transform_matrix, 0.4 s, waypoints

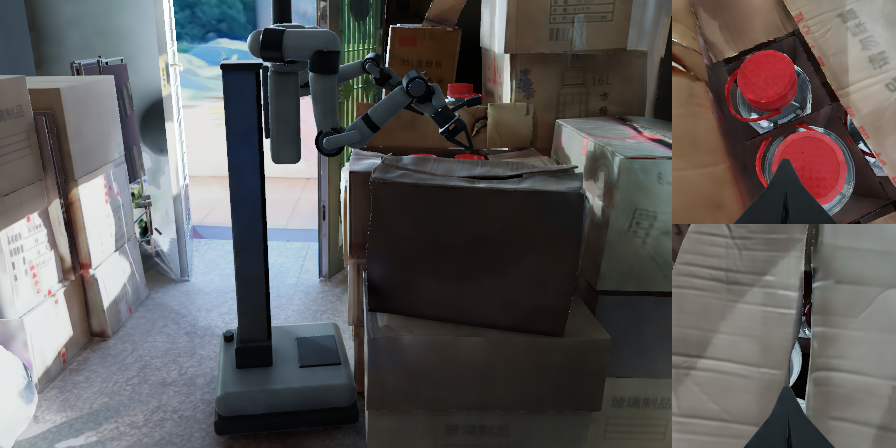R 532 -296 1005, 64 -23 -73, -30 -95 4, 0. L 531 205 1020, 66 -33 -68, -54 -84 -11, 0. Base. Camera -57 -1870 1370, 12 93 -34, 99 -13 0
right matrix: 0.704 -0.302 0.643 0.532 -0.196 -0.953 -0.233 -0.296 0.683 0.038 -0.729 1.005; gripper: 0.000
left matrix: 0.529 -0.537 0.657 0.531 -0.437 -0.836 -0.332 0.205 0.728 -0.112 -0.677 1.020; gripper: 0.000
base: 0.000 0.000 0.000

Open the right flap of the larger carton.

right matrix: 0.708 -0.395 0.585 0.515 -0.301 -0.919 -0.256 -0.300 0.638 0.005 -0.770 0.974
left matrix: 0.433 -0.742 0.512 0.515 -0.533 -0.668 -0.518 0.175 0.727 -0.049 -0.685 0.972
